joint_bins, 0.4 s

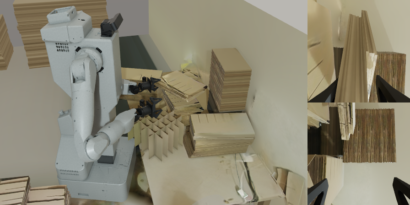R joints -14 -51 69 124 55 -29 -11, 400 15 334, 77 64 0, -1 0 100, 86. L joints -41 5 5 -124 101 -30 7, 362 373 292, 85 52 -1, 1 0 100, 46. Camera 514 -1540 1420, -8 82 -56, 99 10 0

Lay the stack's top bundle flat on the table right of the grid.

128 128 128 128 128 128 128 249 122 130 114 119 116 143 124 0
